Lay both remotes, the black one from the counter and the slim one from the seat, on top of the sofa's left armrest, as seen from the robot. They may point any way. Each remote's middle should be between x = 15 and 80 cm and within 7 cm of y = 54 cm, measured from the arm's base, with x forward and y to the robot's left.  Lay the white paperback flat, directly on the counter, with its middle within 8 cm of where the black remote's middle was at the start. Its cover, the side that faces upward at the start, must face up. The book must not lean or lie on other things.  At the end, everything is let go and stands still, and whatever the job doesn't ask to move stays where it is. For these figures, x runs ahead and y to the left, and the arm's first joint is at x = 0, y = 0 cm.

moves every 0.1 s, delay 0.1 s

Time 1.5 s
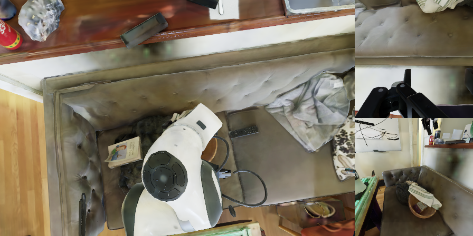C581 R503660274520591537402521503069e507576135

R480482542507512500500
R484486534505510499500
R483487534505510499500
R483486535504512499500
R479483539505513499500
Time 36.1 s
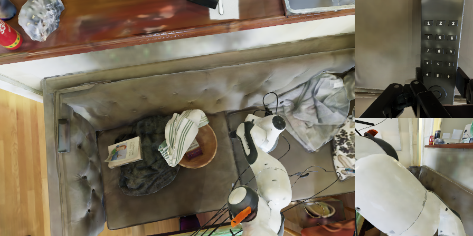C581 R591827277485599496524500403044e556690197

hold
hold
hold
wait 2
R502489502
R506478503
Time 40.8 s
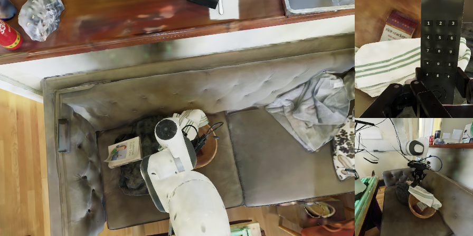C581 R489752250510598485435495424044e505596192

R456490498504504499490
R455490497504505499490
R450490496505506499490
R458491498504504499490
R456490497504504499490
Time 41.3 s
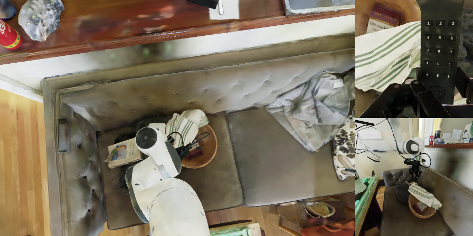C581 R475751246511599487429499429044e499594189

R454490497505505499490
R449489495505506498490
R457491497504504499490
R455490496504504499490
R454490496504505498490
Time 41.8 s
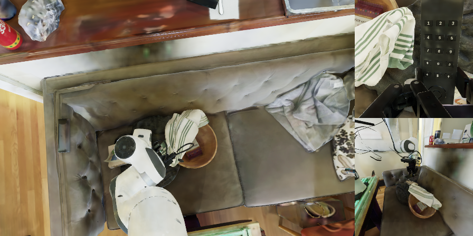C581 R462749242512599490424502435044e493594186

R450490495504506498490
R457491497504504498490
R454490497504503498490
R453490498504504498490
R448489497504505497490
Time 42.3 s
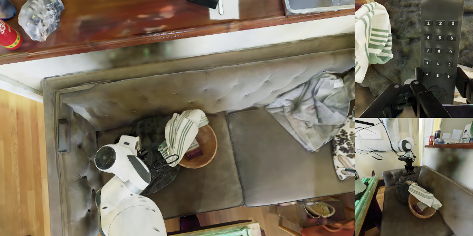C581 R448748236512599493418506443044e487593183

R457490500503503497490
R455491498503503497490
R453491497503504496490
R449492496503505496490
R456494498502504496490
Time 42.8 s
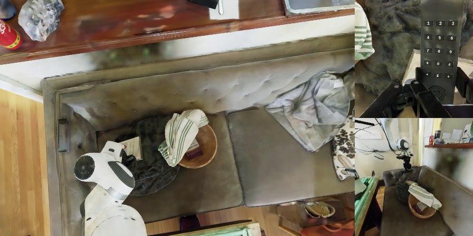C581 R434745232513599496413509451044e482593180

R454495497502504496490
R452497497502504496490
R446497495503505496490
R453498498502503496490
R451498496502504496490
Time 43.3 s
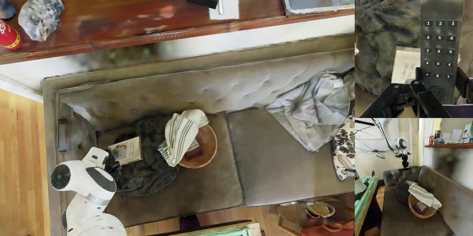C581 R422743228515599497410512458044e477594178

R450498496503504496490
R446497495503505496490
R454498497503504496490
R452498496503504496490
R450498496503504495490
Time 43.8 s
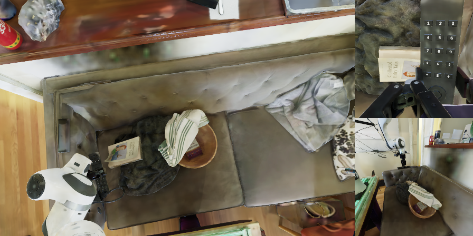C581 R408742223517599499407515466044e471597177

R445498494503505495490
R453499497503504496490
R451499496503504496490
R450499495503505496490
R446498494503506495490
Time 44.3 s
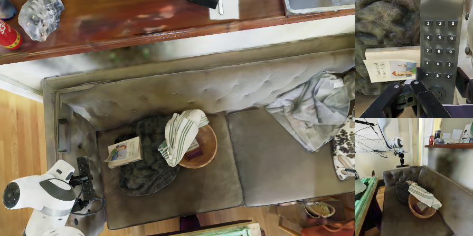C581 R394740218519598500405518475044e464601175

R453499495503504496490
R452505494503503496490
R450511494503503496490
R449515495503504496490
R453526498502502496490
